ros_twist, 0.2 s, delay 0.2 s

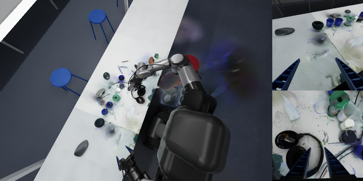R 395 -241 85, 11 38 -92, 97 -25 1, 39. L 252 298 137, 79 -25 -56, -30 -95 1, 101. Camera 264 -15 1053, 10 -22 -97, -91 -41 0

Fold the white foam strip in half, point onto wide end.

right_twist: {linear: {x: 0.004, y: -0.030, z: 0.001}, angular: {x: 0.03, y: 0.00, z: -0.08}}
right_gripper: {position: 0.038}
left_twist: {linear: {x: 0.000, y: 0.000, z: 0.000}, angular: {x: 0.00, y: 0.00, z: 0.00}}
left_gripper: {position: 0.101}
